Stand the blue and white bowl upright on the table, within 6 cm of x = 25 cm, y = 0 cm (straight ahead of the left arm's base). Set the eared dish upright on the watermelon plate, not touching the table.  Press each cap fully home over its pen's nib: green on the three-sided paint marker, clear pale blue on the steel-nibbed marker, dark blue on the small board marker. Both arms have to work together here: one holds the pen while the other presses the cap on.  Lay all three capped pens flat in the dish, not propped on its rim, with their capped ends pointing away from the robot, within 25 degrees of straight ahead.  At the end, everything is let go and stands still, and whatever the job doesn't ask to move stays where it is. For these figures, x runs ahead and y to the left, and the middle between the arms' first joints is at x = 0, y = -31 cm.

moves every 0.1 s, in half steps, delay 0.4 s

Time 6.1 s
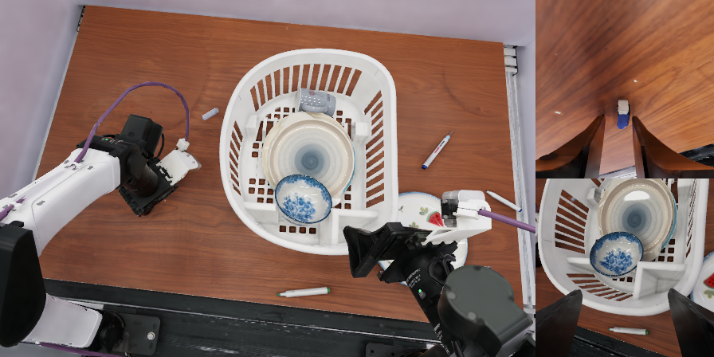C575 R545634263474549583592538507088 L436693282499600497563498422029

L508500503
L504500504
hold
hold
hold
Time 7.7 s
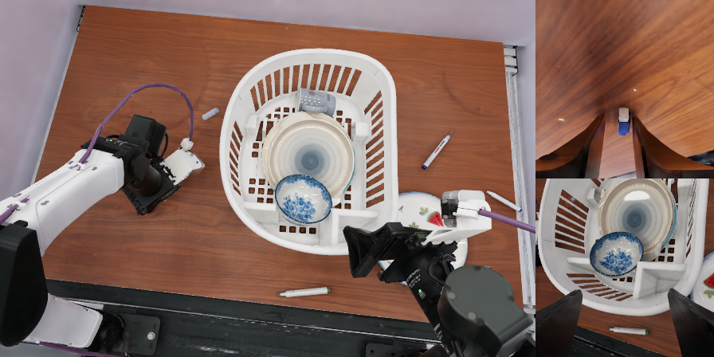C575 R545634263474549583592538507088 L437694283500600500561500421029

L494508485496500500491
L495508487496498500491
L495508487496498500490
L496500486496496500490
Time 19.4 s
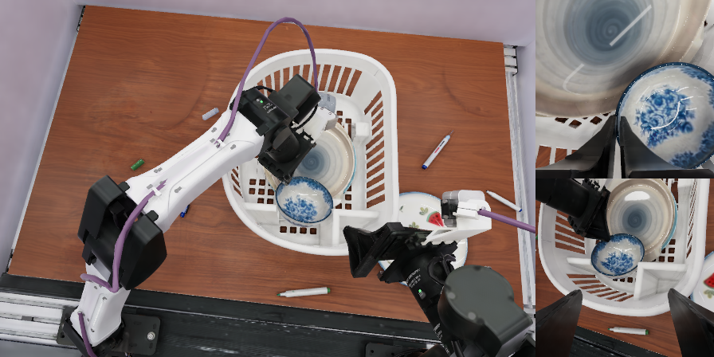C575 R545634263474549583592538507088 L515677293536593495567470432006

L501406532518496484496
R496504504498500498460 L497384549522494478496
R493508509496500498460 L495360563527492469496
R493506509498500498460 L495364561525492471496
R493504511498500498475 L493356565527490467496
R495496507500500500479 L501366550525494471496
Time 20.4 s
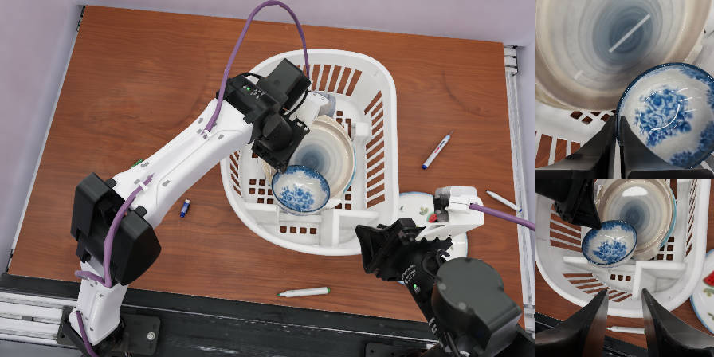C575 R545636264475552582593536505026 L513672299541591500568469434005

R482480522504500502500 L491358547527494467496
R471484533502500498500 L479350547526494465496
R473486533 L484356540524496465496
R479486526 L486362536525496469496
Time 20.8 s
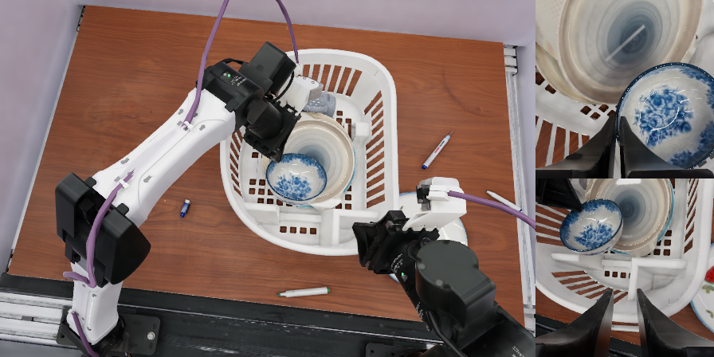C575 R544641266477558578594533503025 L509666305546589503569467436005

R479488528504502500500 L474354537527496469496
R472492537502502498500 L465346534527498467496
R474492535 L471354529527498467496
R479488528 L479362526527498471496
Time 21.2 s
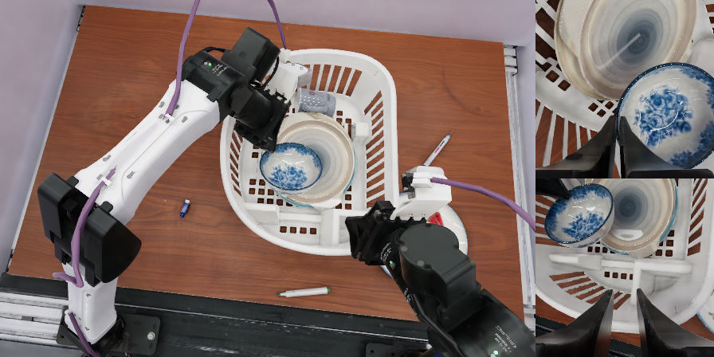C575 R541644268478562575595530503025 L506662308550586505568464437005

R490476517508502503500 L494376519525498475496
R481480526506502499500 L479376510525500473496
R470492537502500496500 L457368509525502471496
R461506549497500492500 L435354509525502469496
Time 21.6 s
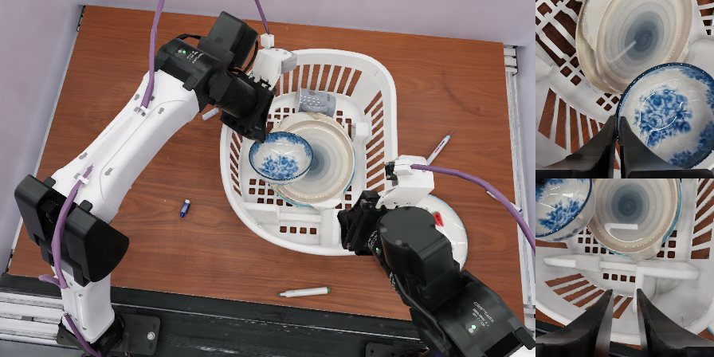C575 R539647271480566573596527502025 L501656311555583508568461437005

R468504540497500494500 L443362510525500471496
R481492526 L462382506524500477496
R479488528504500498500 L463396490522504478496
R470494537501498494500 L449400477518506478496
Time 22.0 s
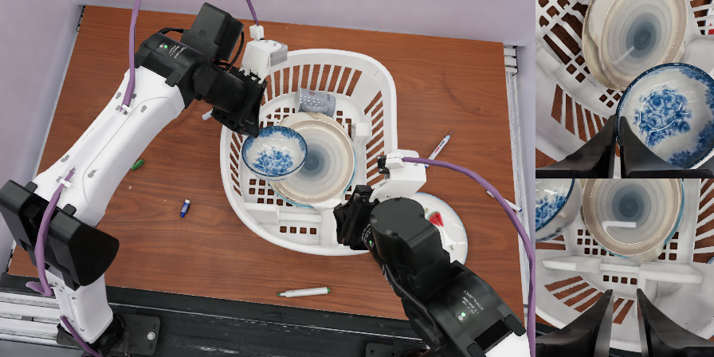C575 R535649275481569570597524502025 L495650312559580510565459436005

R461508549497496490500 L427392472519506476496
R468510538497498490500 L436390485522502478496
R469512534497496490500 L434396481526504479496
R468508536499494490500 L436410469524508479496
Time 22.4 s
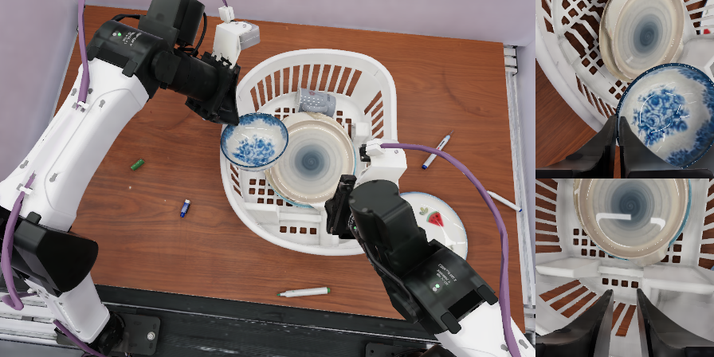C575 R533650278482571568597523501025 L490647311562578510564458435005

R461512545497494488500 L427422456522510481496
R471512533499494490500 L444424464520508482496
R471516529497494488500 L440430468524508483496
R471514529497492488500 L442440462527510485496
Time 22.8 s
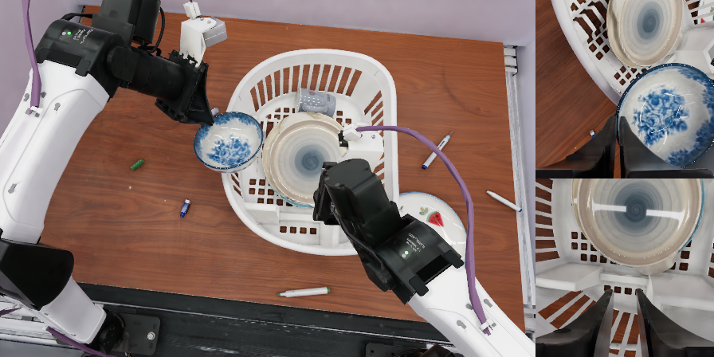C575 R528655284484576564598519502025 L477642309565575512562457434005

R460516541495492489500 L431454453525512485496
R471516529497492488500 L446448464525510487496
R472522523495492489500 L446456470527510489496
R472522521495490489500 L450470469529514491496
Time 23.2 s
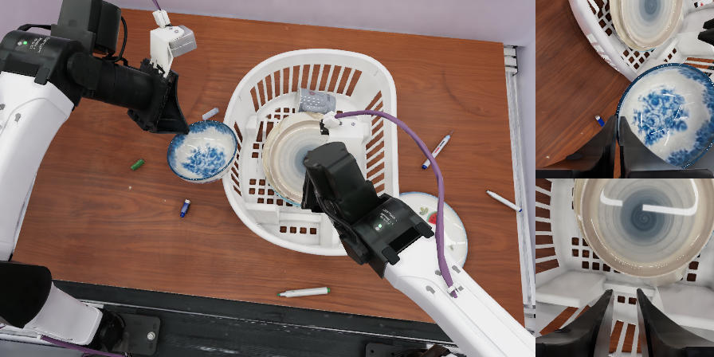C575 R524659288486578561599516503025 L468641305567573512559457432005

R461522532495490489500 L441486460529514491496
R468518524495490490500 L455474473527510491496
R468524518495490490500 L456480481530512495496
R466522518495490490500 L460488484534514496496
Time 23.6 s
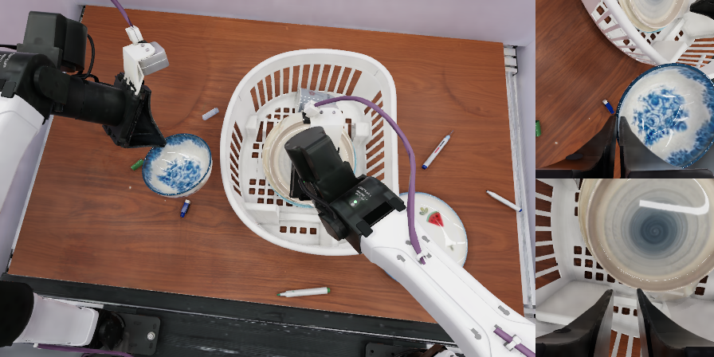C575 R519664294487581558599512506025 L457645299568573511556459428005

R456524525495488490500 L451506479532516499496
R464520520495490492500 L460494488530510497496
R469522511495490492500 L458496503534512500496
R473518509495490492500 L460504506539514504496
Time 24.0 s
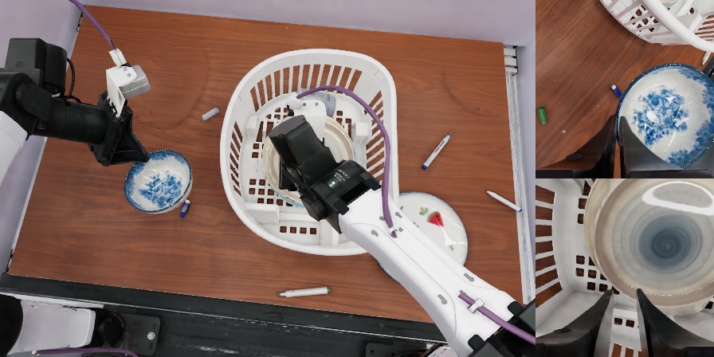C575 R516668297488583555599509508025 L450650295568573510552462424005

R465516514495490494500 L450520503539516508496
R469514511497490494500 L458508507535510506496
R476514503495492494500 L453510513536512512496
R482510498496492496500 L450516518536514516496
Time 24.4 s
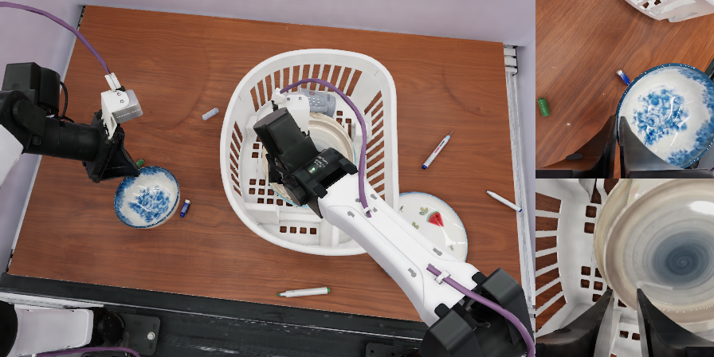C575 R512672301489584553599507510025 L444657291567573509548466419005

R480506500498492496500 L441528514534514520496
R482504500498492498500 L447520514530510519496
R484502498498494498500 L450516518528510519496
R487500495498494498500 L456510521528510517496
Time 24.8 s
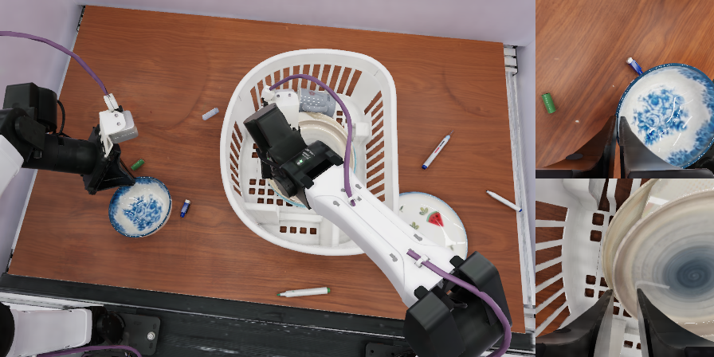C575 R509675303489585552599505512025 L438667289566574510542475413005

R487496495 L456510521524508516496
R487498495 L460508518522506514496
R487498495 L464504518518504514496
R489498495 L468500516515502512496
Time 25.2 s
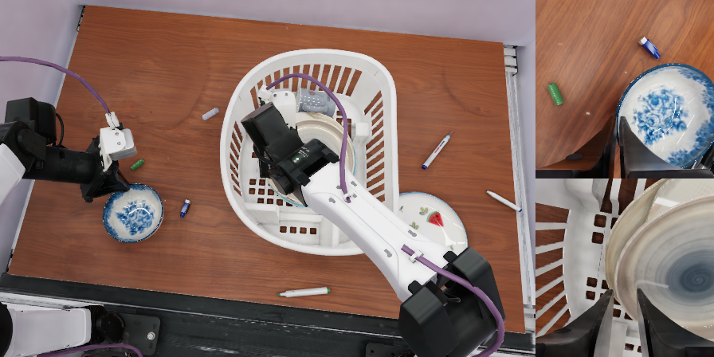C575 R508675303489585551599505513025 L433673288562577511537484408005

R493500495 L469498515513502511496
R500502496 L469498515513500511496
L469498515513500511496
L471498513513500511496
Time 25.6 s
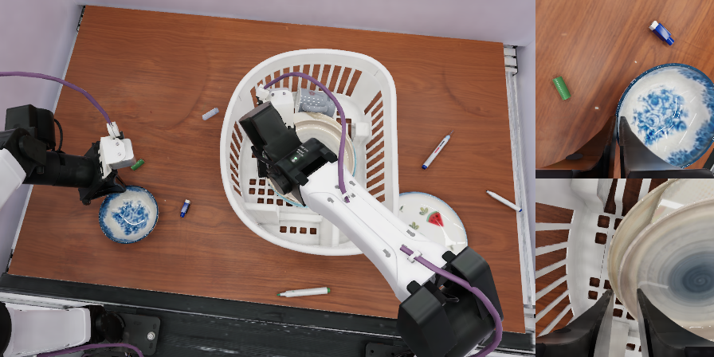C575 R506675303488585551599505515025 L431677289560579512534489407005

L473492515511498509496
L476488517511498509496
L478484517509496507496
L480482516509496507496
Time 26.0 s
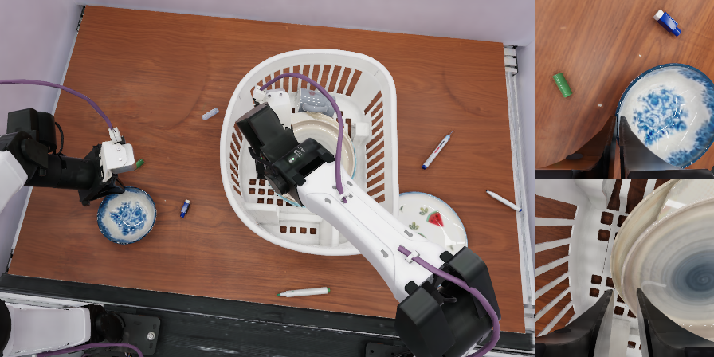C575 R506675303488586550599504515025 L429679288559580512532492405005

L479482514509496505496
L481480514509494505496
L483480514509496505496
L487480513508496503496
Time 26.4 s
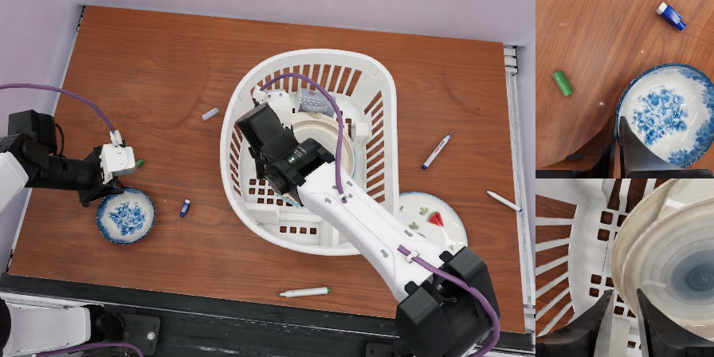C575 R506675303488586550599504515025 L428680289558581513531493405005

L493480513508498503496
L495480513506498501496
L497484510506500501496
L499490508
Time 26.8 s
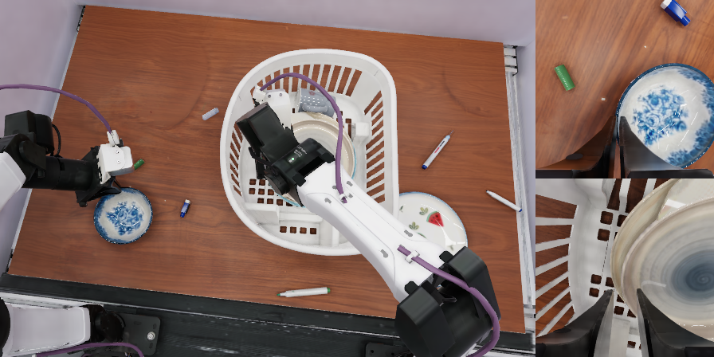C575 R506675303488586550599504515025 L426680289557581514532494406005

hold
hold
hold
R500514502498502498500 L506510499494500497496
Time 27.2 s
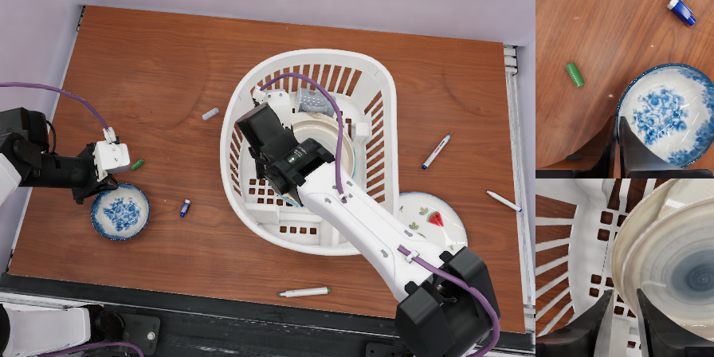C575 R506675303488586550599504515025 L426678291556581517533498405005

R500526502 L508514501489500493496
R500536502496502496500 L510520501485500492496
R500534502496502496500 L512524499483500490496
R500528504496502496500 L513526491481500488496
R501522506 L515522486483500488496
R499516508500502498500 L515518486482500486496
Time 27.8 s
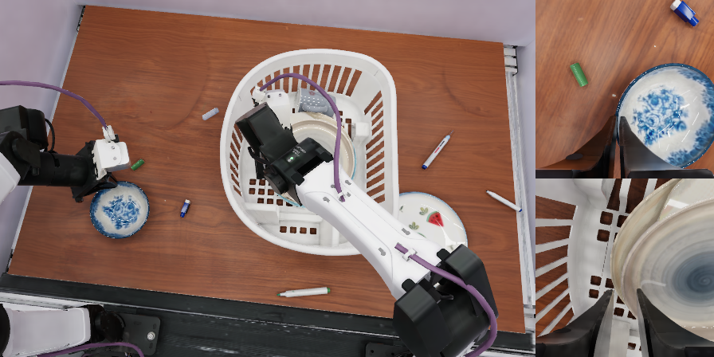C575 R506677303489586549599504515025 L425678292556581517533498405005

R501516508500502498500 L515516488484500486496
R501516508 L515516488484500486496
R501516510500504498500 L515516488484500486496
R501510508 L517512486486500485496
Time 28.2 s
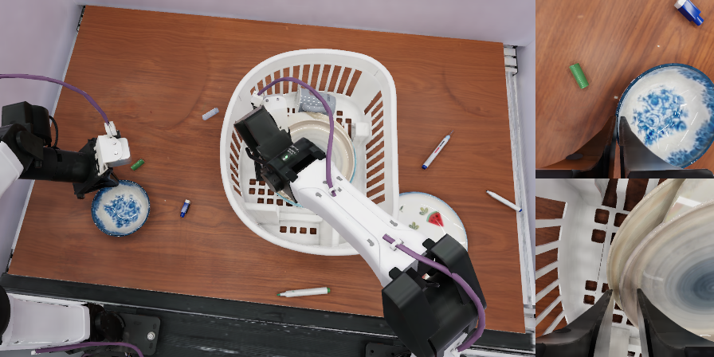C575 R506682303491588547599502515025 L425680293557581513533493406005

R501506508 L517510486488500485496
R504506504 L517508486491500487496
R504506504 L517508486491500487496
R504506504 L519508486491500487496
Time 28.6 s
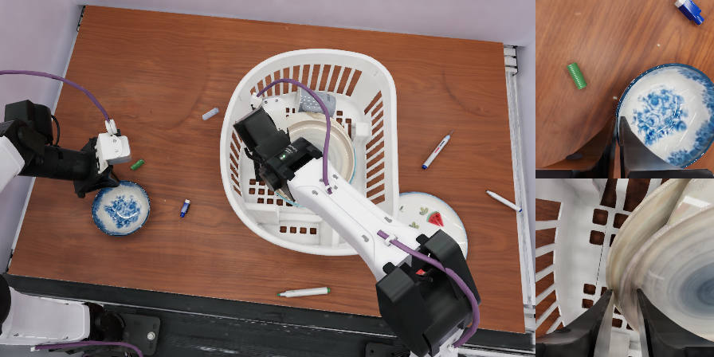C575 R506684303491588546599502515025 L425682293558581511533489406005

R504506504 L517508486493500489496
R504506504 L511504491495500492496
R504504502 L505502493
R504504502 L503502494
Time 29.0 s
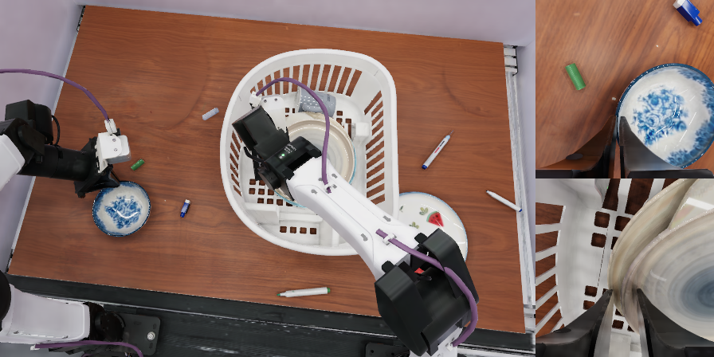C575 R506684303491588546599502515025 L426682292560580509533486406005

R502502502 L501504494
R504504502 L502502496
R504504502 L500504496
R504502502 L500504496
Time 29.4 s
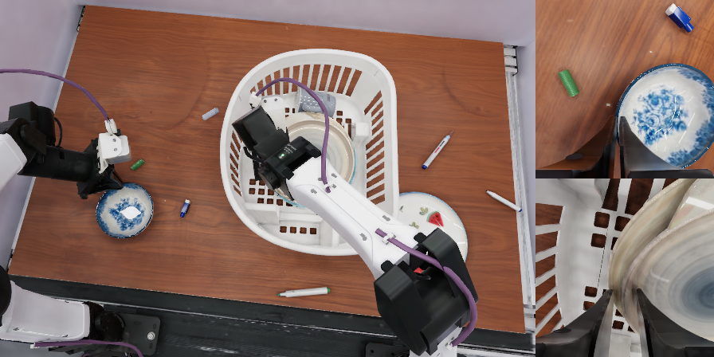C575 R506684303491588546599502515025 L427682292562578508532484407005

L500504496
L500502496
L500502496
hold
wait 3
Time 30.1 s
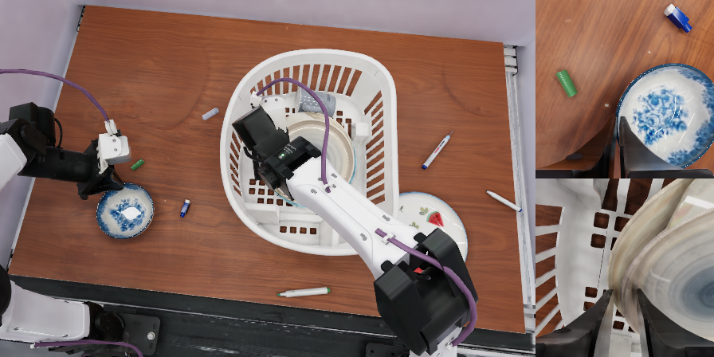C575 R506684304492588547599502514025 L427682291562578508532484407005

hold
L500504500
L500508500
L500508500
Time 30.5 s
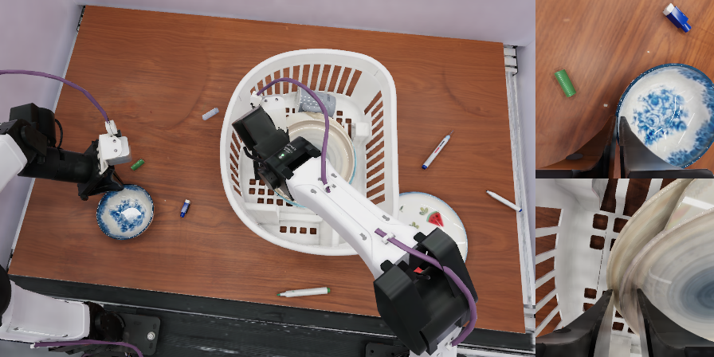C575 R506684304492588547599501514025 L427683291563578508532483407005

L500508500
R500502498498500500476 L500508502500500502524
R500502498498500500476 L500508502500500502524
R500502498498500500485 L498508502500500502521
R500502496498498500489 L498506504
R500502496498498500489 L499506506
R500502496498498500489 L499506506
R500502496 L497504506
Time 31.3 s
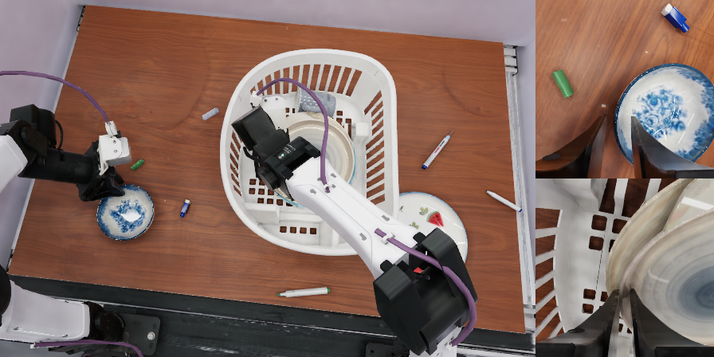C575 R506684304493588547599501514012 L427683290563577507532482407028

R500502496 L496502504
R500502496 L496502502
R500502496
R500504496
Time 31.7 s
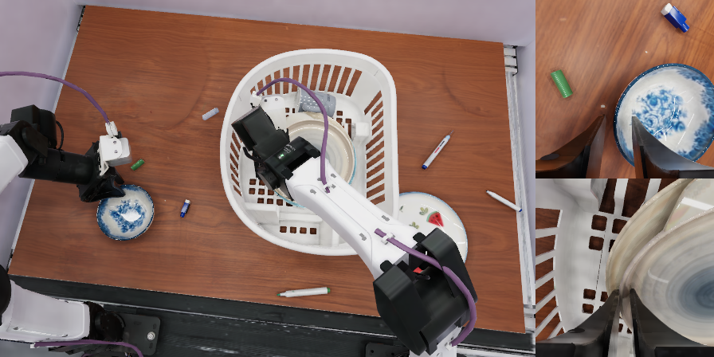C575 R506684304493588548599501514012 L427683291563577507532483407028

R500502496
R500502496
R500502496
R500504496
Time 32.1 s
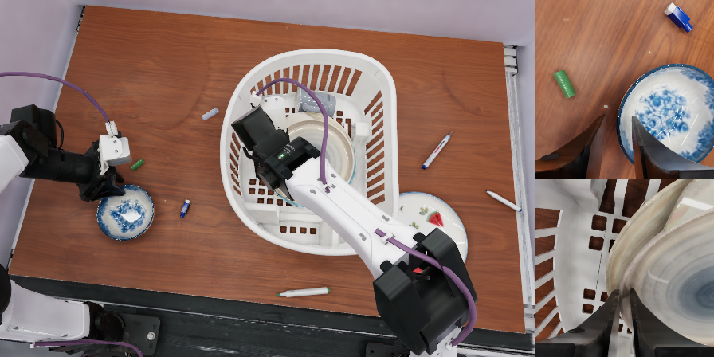C575 R506684304493588548599500514012 L427684291563577508532483407028

R500492496496498504490 L496496498
R500482496497498506490 L494492499502498502500
R501458494496496515490 L488480499506496503500
R503432492493494525490 L482470498511494505500
R509404491492490535490 L476458501515490506500
R513378491491488545490 L472446503519490508500
R511380489493490543491 L476452505517490506500
R512374485495488547493 L487458511513490505500
R510368485495486551493 L500462516510488503500
R506380485499486544493 L504468516506490501500
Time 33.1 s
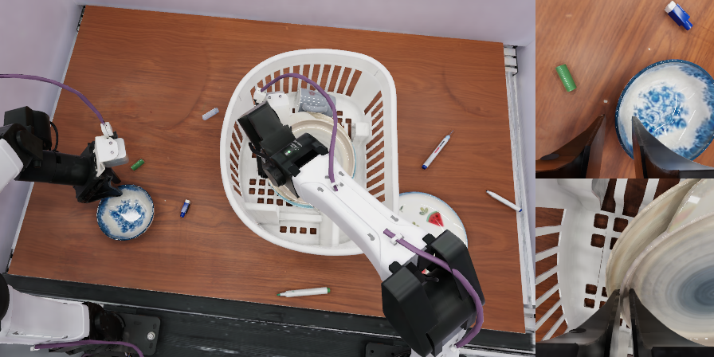C575 R508678305483588544598512514009 L424679291561578515536489407028

R511370487499484548493 L518466532506490499500
R513364487501484550493 L531466547506490499500
R509376487503484546493 L532468551508492499500
R509362489507486546494 L535472565510494499500
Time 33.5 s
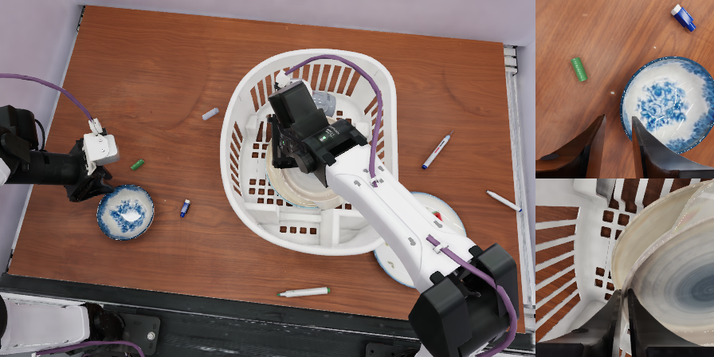C575 R511668305469586539595528514008 L424676292560578519541491409028

R505350491511488545494 L536480571508492499500
R501352492513488543494 L536484571508492499500
R498334496517494544494 L540488572508494499500
R490348497520494538494 L524486554508494499500
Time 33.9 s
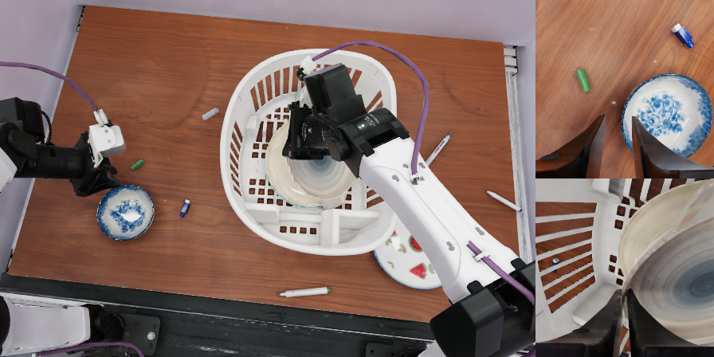C575 R515661305457583536590542513007 L428674295560578520543490410028

R486332498525496542495 L523488560510494501500
R479346494524492536495 L515486549510494501500
R481334496526496539495 L522488556510496503500
R481346496528494535496 L515486547510496503500
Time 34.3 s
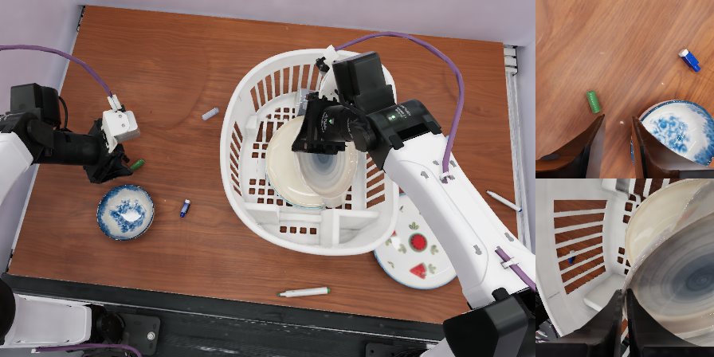C575 R518654305450579534586550509006 L434675302560577521545489411028

R483358494528494531496 L509486541510498503500
R487336493530498535496 L515488547510496503500
R483340494530496533496 L511488543510498503500
R483344492532494533496 L511486541510498503500
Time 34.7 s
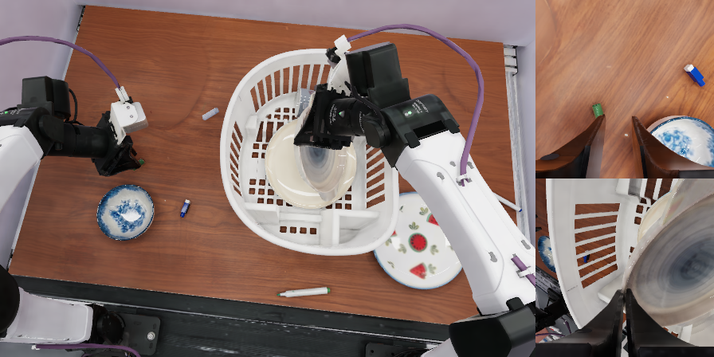C575 R518648305446576536583555507005 L437676305560577522546488412028

R481352490531492529496 L504484534510500503500
R487336487532496533496 L513486545513498505500
R485344490532494533496 L513486543513498505500
R485348490532494531496 L512486539513500505500
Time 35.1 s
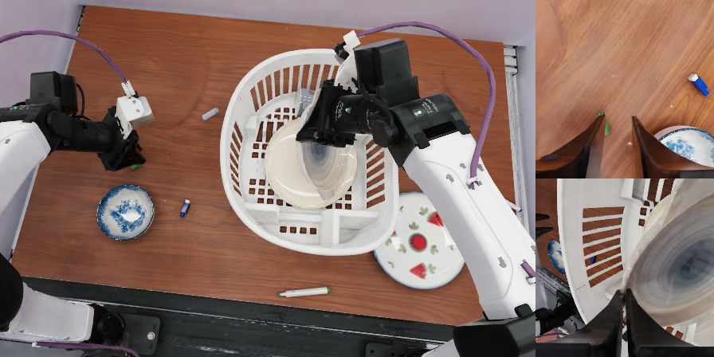C575 R519644306445574539581558504005 L439676308560577522547488413028

R483354488531492529496 L503484532510500503500
R487332489534496533496 L511486545512498503500
R485336490534494533496 L511486545510498503500
R485340488534494531496 L511486541510498503500
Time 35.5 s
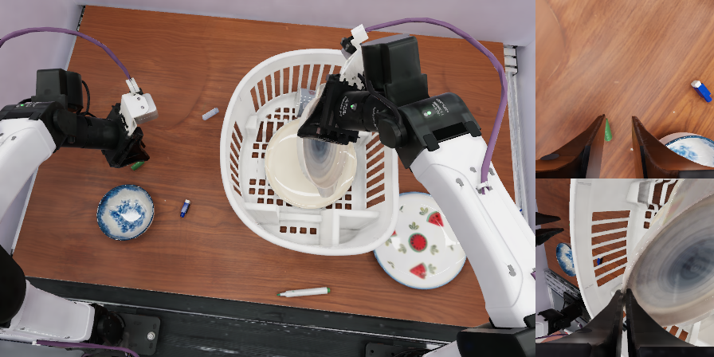C575 R520641307445573541580560503005 L441677309560577523547489413028

R484350484533490529496 L506484534510498503500
R482362482531488527496 L501482530512498503500
R496342482534496531496 L515486543513498505500
R494342483534494531496 L515486543513498505500
